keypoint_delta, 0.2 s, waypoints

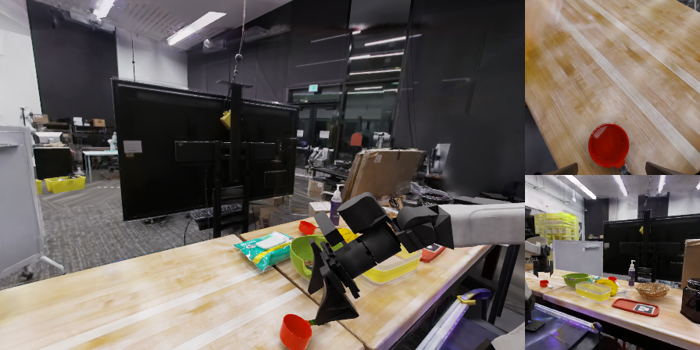R 126 329 375, -78 63 4, 4 -1 100, 74. Camera 422, 1 18 98, 100 -4 0

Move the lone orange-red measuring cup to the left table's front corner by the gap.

R511496499508506499507509490
